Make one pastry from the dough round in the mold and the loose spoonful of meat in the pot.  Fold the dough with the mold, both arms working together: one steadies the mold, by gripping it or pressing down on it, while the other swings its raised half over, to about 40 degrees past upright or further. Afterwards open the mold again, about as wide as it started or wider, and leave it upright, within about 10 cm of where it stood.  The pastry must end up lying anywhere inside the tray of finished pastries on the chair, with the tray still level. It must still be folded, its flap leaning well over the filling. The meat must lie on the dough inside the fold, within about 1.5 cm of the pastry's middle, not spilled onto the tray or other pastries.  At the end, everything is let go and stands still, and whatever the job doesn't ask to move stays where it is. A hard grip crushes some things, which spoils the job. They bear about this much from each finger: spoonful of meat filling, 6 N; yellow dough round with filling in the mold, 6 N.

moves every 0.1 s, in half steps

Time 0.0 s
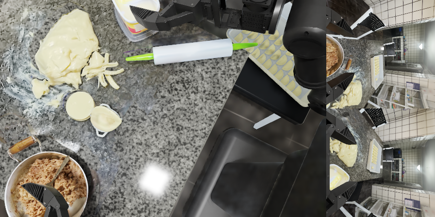C579 R482623332409525532533501594094e594654289 L429626233422528557559501581095e528655166

R497504495500494500500 L500504500496504501500
R496510491502488499500 L498508501492508498500
R493522483502478496493 L496516501483514497495
R491530475503468493494e552480564 L494520499476520497495
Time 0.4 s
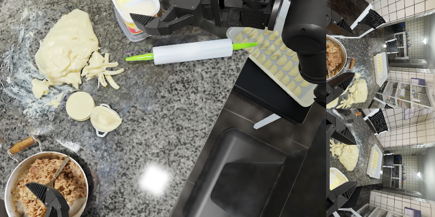C579 R480625328405525520520500598093e598653293 L429629234428534560566506575093e522653162

R488536474503464491489e555472576 L492522496472524497492e420462426
R490540478506464491492 L491522497470526498494e419452422
R488538472504464492489 L484524491470524498493
R488542467503462491492 L491526497471524496495
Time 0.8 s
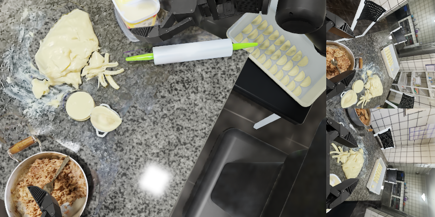C579 R478632321405530495493496600081e607647307 L428634233440548564579519559085e507644148

R485538467504462492489 L493528497471524496493
R484538469504462492492 L492526498470526498495
R486538468503460493489 L492526498470526498493e435414445
R486536471503462493492 L492526498469526497495
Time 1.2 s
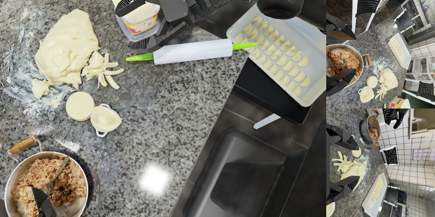C579 R475638314412535468465495593070e607641318 L427640233454563562588527538078e494629138

R484538469504462492489 L489526495469526497493
R483536468504462492492 L492526498471526496494
R484536469504462492490 L493526497471524496492
R484536469504462492493 L491524497470524498495
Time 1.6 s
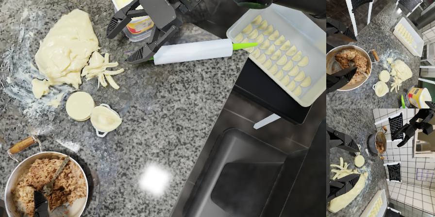C579 R472645306426540446440495580060e600636326 L426645233468577555594529515070e483613134

R484536469504462492489 L489524498470526498493
R484536469504462492492 L491526497470526498495
R483534471504460492489 L491526497470526498493
R483534471504460495492 L491526497469526497495
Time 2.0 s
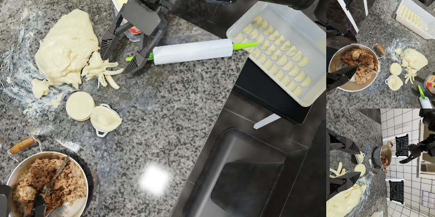C579 R470652300446545429419496559049e588633331 L425651233479588542596528490063e476603137

R482538469504462495490 L491524497471526496493
R481542467504462492493 L492524498472526497494
R480546470503468493494 L491522497474522498492
R479546476502476496500 L492518498477518498495
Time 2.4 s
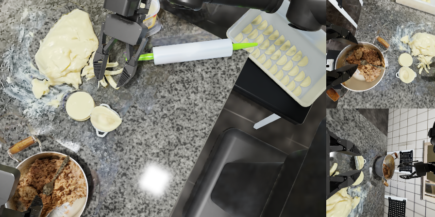C579 R467661293467548419407498536040e573632329 L424655232487595528593521469056e470598143

R483544482501480494500 L492514498483514499500
R488528489501486497500 L496510501490510499500
R490522492502492499500 L496512498486512497495
R493522493502492499500 L496514498482514498495
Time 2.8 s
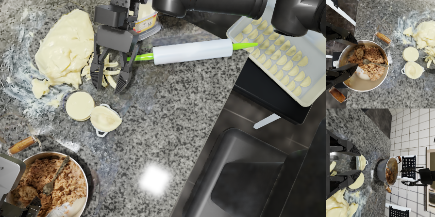C579 R465667290476549416404499527039e565632326 L424658232491598518589516458052e468597148

R493520490501492497500 L494514499483514499500
R494514494 L494510499489510498500
R497506499 L494510499489510498500
L493512497486512500500
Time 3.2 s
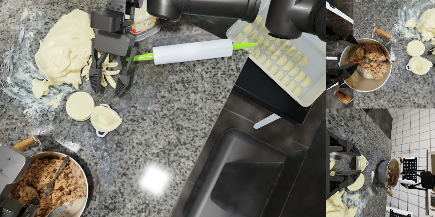C579 R464669289478550416403500525039e562631325 L423660232493599510586511450050e466596152

L496514498483514499500
L496510498487510499500
Re497490509 L496508498492508498495
Re497490509 L496508498492508498495
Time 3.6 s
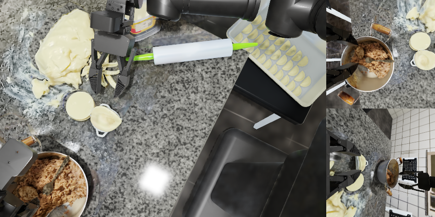C579 R464669289479550416403500525039e562631325 L422663231495600502582505442048e465595156

L497504499493504500500
hold
hold
hold
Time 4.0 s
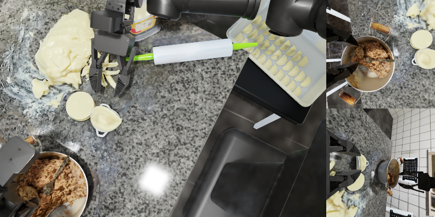C579 R464669289479550416403500525039e562630326 L422663232495600500581504441045e464595157

hold
hold
hold
hold
R498502497 L497508499502496503500
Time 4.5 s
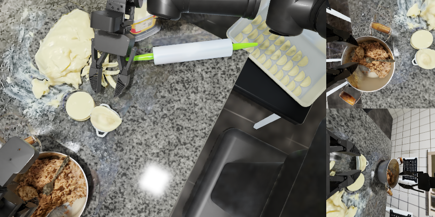C579 R464669289479550416403500525039e562630326 L422663231494600500581505442045e464595157

R498504494 L496516501502492506500
R497508488 L496532501501488509500
R496510483 L495538503501488512500
R497510485 L503532501500492507500
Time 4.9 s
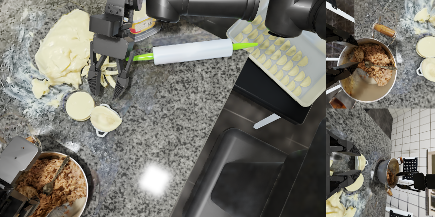C579 R463670288478550416403500525039e561631325 L420668231487599500585511449045e465598158

R499510488 L504526502
R498510487 L501524502
R498510487 L500524500
R498508489 L500518500
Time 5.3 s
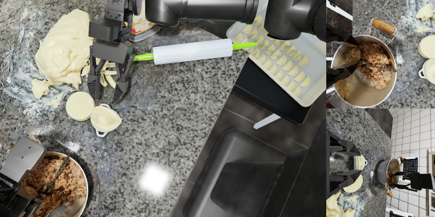C579 R462671286478550416403500525039e561631324 L420672231486599500586512450045e465600158

R498510489 L500514500
R498510487 L501512502
R497510485 L500512500
R498510487 L501508502
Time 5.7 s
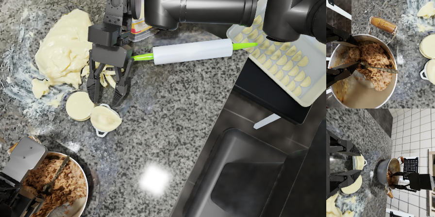C579 R462673284478550416403500525039e560632323 L419674231486599500586512450045e465600159

R499508488 L501504502
R501506494500500500495 L501502502500498500495
R501504497500500500495 L501502502500498500495
R501502497500500500495 L503502501500500500495
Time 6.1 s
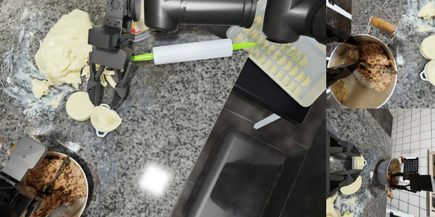C579 R462674283478550416403500525036e560632323 L419675231486599499586512451041e465601159

R501502497500500500495 L503502501500500500495
R501502497500500500495 L500502500500500500495
R501502497500500500495 L500500500500500500495
R501500497500500500495 L500500500500500500495
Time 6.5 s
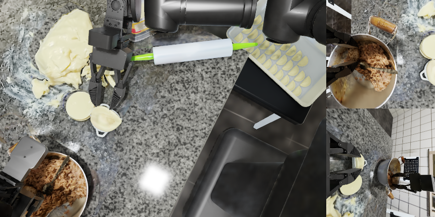C579 R462674283478550416403500525031e560632323 L420675231486599499586512450036e465601159

R500500500500500500495 L501500502500500500495
R500500500500500500495 L500500500500500500495
R500500500500500500495 L500500500500500500495
R500500500500500500495 L500500500500500500495
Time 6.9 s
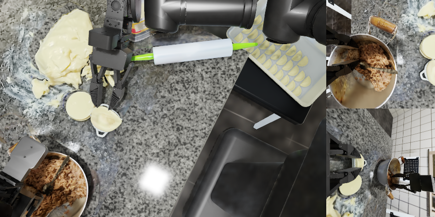C579 R462674283478550416403500525025e560632323 L420675231486599499586512450031e465601159

R500500500500500500495 L500500500500500500495
R500500500500500500495 L500500500500500500495
R500500500500500500495 L500500500500500500495
R500500500500500500495 L500500500500500500495
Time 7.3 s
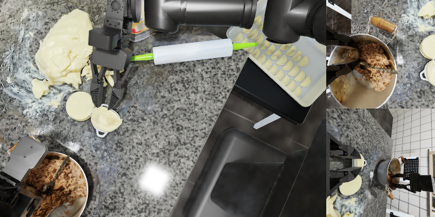C579 R462674283478550416403500525023e560632323 L420675231486599499586512450030e465601159

R500500500500500500508 L500500500500500500508
hold
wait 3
L501492502
L501484502
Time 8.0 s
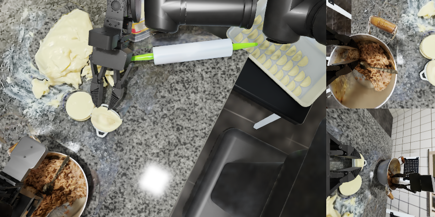C579 R462674283478550416403500525023e560632323 L420674231487599499586511450030e465600159

L502466503
L502454503
L501458504
L498470504
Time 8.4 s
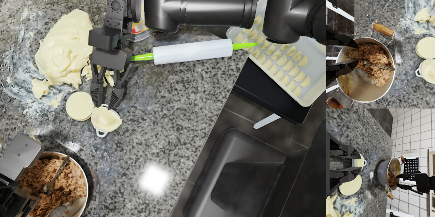C579 R462674283478550416403500525023e560632323 L420668232487599499586511450030e465598159

L499484503
L498492501
hold
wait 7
R503500498 L510490508503498498500
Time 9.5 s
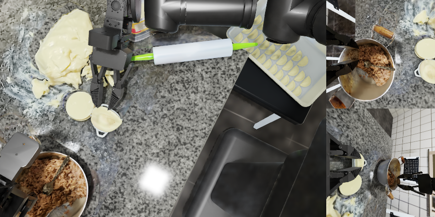C579 R462674283478550416403500525023e560632323 L420666232487599500586512451030e465597159

R505500497 L520482516507496496500
R511500495 L538480532510494493500
R514500496 L550482543511492491500
R514500496 L552486545511494491500
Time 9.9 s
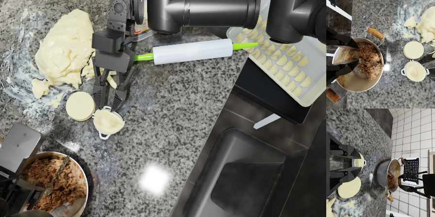C579 R464674281479550416403500525023e562633323 L428662239491599505589511456030e464598161

R514500496 L550494543511492491500
R514500496 L557500546511490491500
R514500496 L563502552511492491500
R508500497 L540502531506496494500
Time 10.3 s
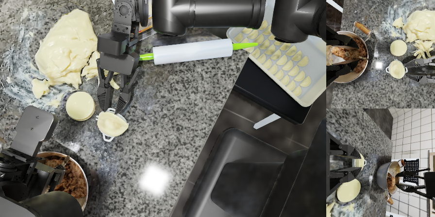C579 R466674280479550416403500525023e565634324 L438661247496599512592508462030e464601166

R506500498 L537504531506496494500
R504498499 L548504540509492492500
R506498501 L563504552512494489500
L540504531507496493500
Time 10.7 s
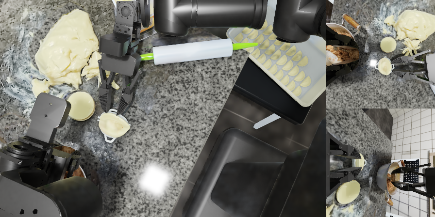C579 R467674280479550416403500525023e566634324 L446661255500598518594506467030e465605171

L539512529504498495500
L547520538504496495500
L560524547506498494500
L550528539
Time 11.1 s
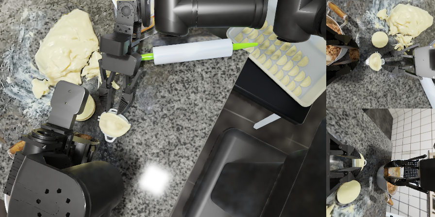C579 R467674280479550416403500525023e566634324 L455664262503598521595504469030e466609177

L540528531
L532526522
L526522517
L521520513
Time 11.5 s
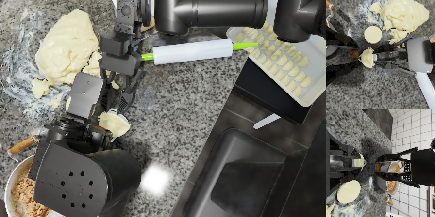C579 R467674280478550416403500525023e566634324 L461668267503598522595504469030e468614181

L517516511e522538519
L514516507e520534516
L516518506
L512514507
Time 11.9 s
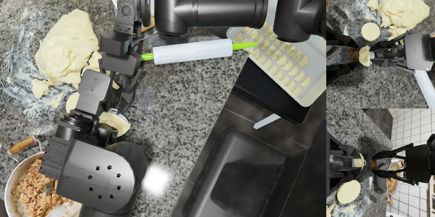C579 R467674280478550416403500525023e566634324 L463670269503598521595504469030e471619184

L513510508
L512512507
L511512505
L503508501
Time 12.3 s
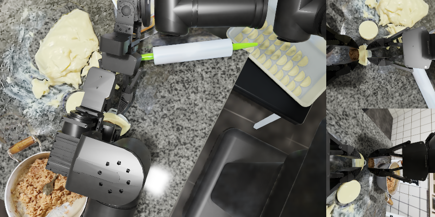C579 R467674280478550416403500525023e566634324 L465671270503598522595504469030e473621186

L502504499
L502504499
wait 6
R500502500 L501510502496498501500
L502522503492498503500
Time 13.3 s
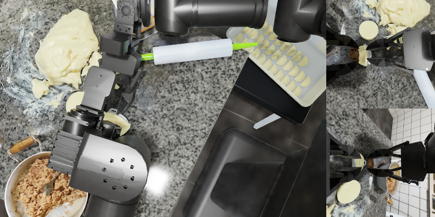C579 R467674280478550416403500525023e566634324 L465673270502598520595504470030e473621187

L505536504491500501500
L502534503491500501500
L499528503492500503500
L501522502494500502500
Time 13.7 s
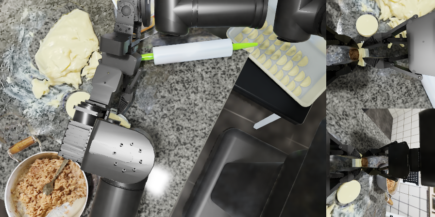C579 R467674280478550416403500525024e566634324 L466679271501599514595503470030e475623191

L499516503
R500502500 L499516503497500502500
L501516502e498496508
L499514503
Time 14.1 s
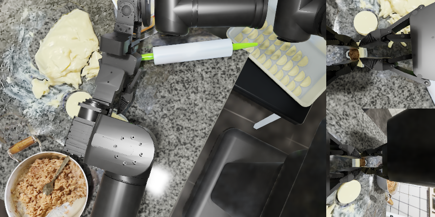C579 R467674280478550416403500525024e566634324 L466683271500599512595503470030e476624192

R501502497 L498508504498500501500
L499508503
L501504502498500501514
L500502500500500500510
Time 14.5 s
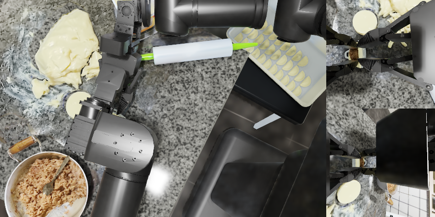C579 R467674280478550416403500525024e566634324 L466684272500599511595504470035e476624193

L500500500500500500507
hold
hold
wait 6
L499494496
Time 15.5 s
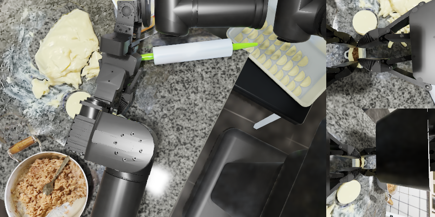C579 R467674280478550416403500525024e566634324 L466684271500599511595503470039e476624192

L499486491
L492482474507498496500
L489484459512496492500
L492490467510496493500
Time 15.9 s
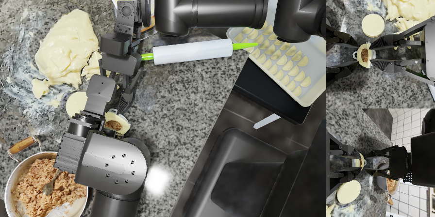C579 R467674280478550416403500525024e566634324 L463681266502599515596502473039e476625185

L499502477508496494500
L499510477510496493500
L497514473508496494500
L500508486505498497500e506508472
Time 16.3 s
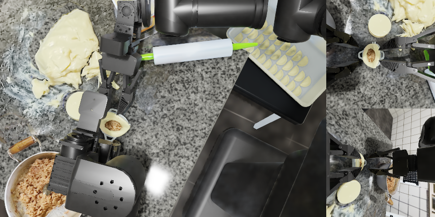C579 R467674280478550416403500525024e566634324 L462683261505598521597501475039e478629177

L504510495e502504489
L500512500
L502516499
L502516499
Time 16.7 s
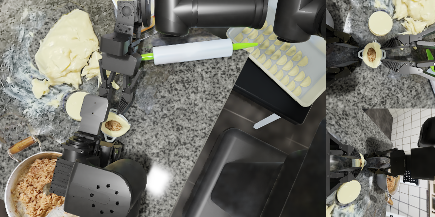C579 R467674280478550416403500525024e566634324 L462685261505598521597501475039e479630176

L501510502
L501510502
L501512502
L503510501501500497494
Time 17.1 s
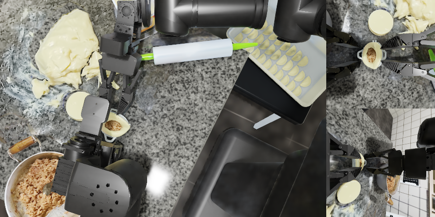C579 R467674280478550416403500525024e566634324 L462687261505598521597501475039e480631176

L503504501501500497494
L500500500502500499488
L503500501500500500488
L503502501500500500488
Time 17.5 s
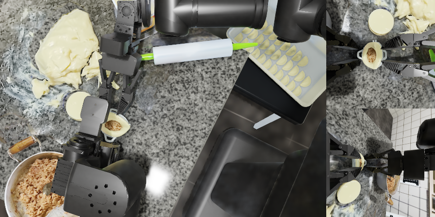C579 R467674280478550416403500525024e566634324 L462687261505597522597500475026e480631176

L503500501500500500488
L500498500500500500488
L500498500500500500488
L500500500500500500494
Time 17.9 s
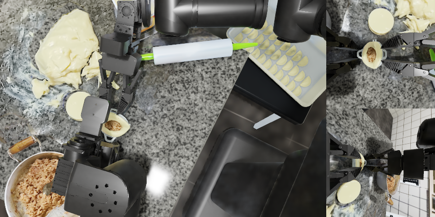C579 R467674280478550416403500525024e566634324 L463687261506598521597500475023e480631176

L500500500500500500494
L500500500500500500494
L500500500500500500504
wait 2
R499496496
R498494489
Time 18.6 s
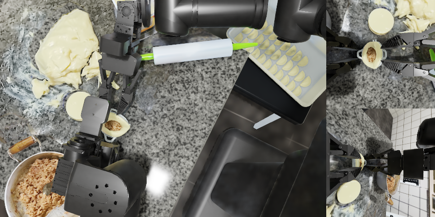C579 R467674280478550416403500525024e566634324 L463687261506598521597500475023e480631176

R496492479
R494488473
R492490467
R492494467
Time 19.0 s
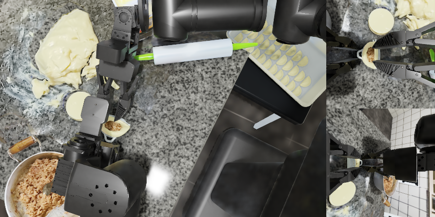C579 R466672275478550416403500525024e566635323 L463687260506598521597500475023e480631176

R492498467
R493500468
R493504468
R493508471
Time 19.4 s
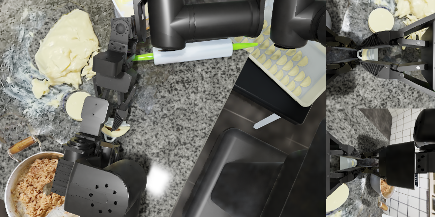C579 R464673269478550416403500525024e564636321 L463687260506598521597500475023e480631176

R497506481
R498506487
R497506488
R497508485
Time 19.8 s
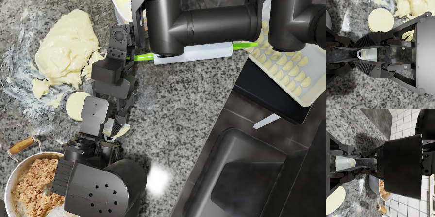C579 R464675266478550416403500525024e564636320 L463687260506598521597500475023e480631176

R498508487
R498508487
R497510488
R499506491
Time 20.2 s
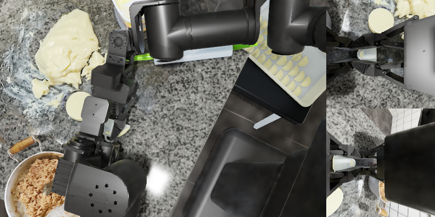C579 R463676264478550416403500525024e563637318 L463687260506598521597500475023e480631176

R499502496
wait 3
R502492506
R503486512
R507478529
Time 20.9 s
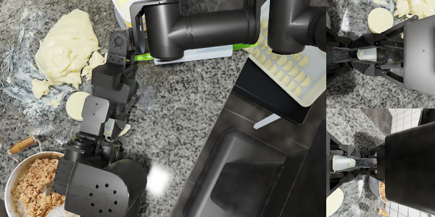C579 R464676265478550416403500525024e563637319 L463687261506597522597500475023e480631176

R509474539
R510482548
R510490551
R510500551
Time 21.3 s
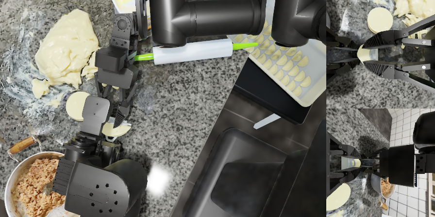C579 R466672272479549416403500524024e565635322 L463687261506597522597500475023e480631176

R511510553
R509522549509502496500
R508530545517502493500
R506522527514502496500
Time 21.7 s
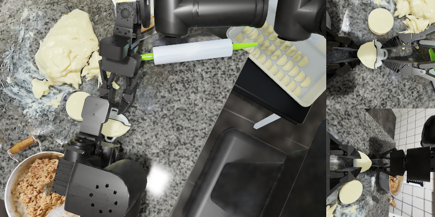C579 R468676281479555419403500525024e566633325 L463687261506597522597500475023e480631176

R504518517512500497500
R504520514514500496500
R503520512514500496500
R502516511511500498500
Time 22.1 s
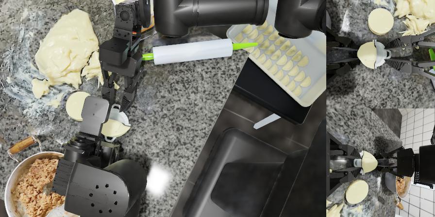C579 R468680283480562424403500525024e566633326 L463687261506597522597500475023e480631176

R503512508508500497500
R502512506508500497500
R502514506509500499500
R502516506511500498500
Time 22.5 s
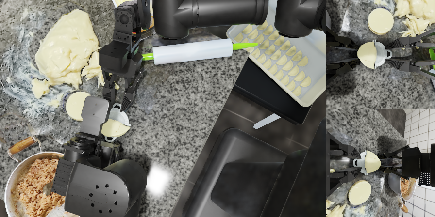C579 R468683284481567428403500525024e566632326 L463687261506597522597500475023e480631176

R502510506506500498500
R501504502
R501500502
hold
hold
